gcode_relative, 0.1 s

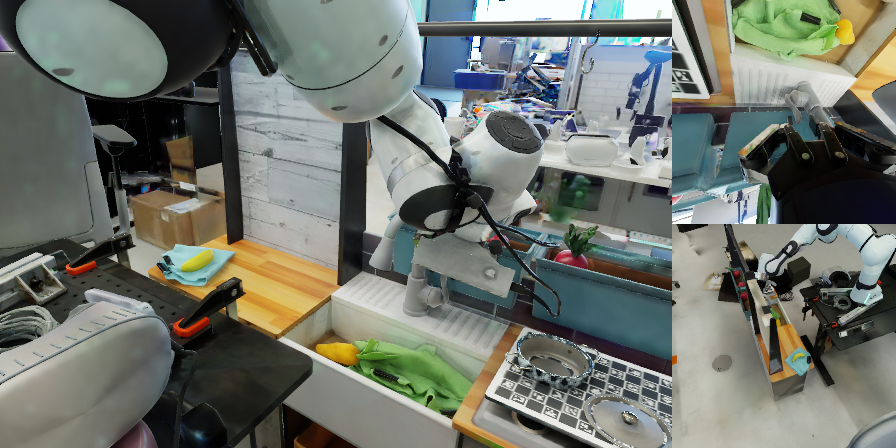R 687 -283 107, 43 36 -83, -32 92 23, 32. Camera 18 -554 497, 73 56 -40, 61 -80 0

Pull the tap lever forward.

G91 G1 X0.0 Y0.0 Z0.0 A0.0 B0.0 C0.0 S31.5
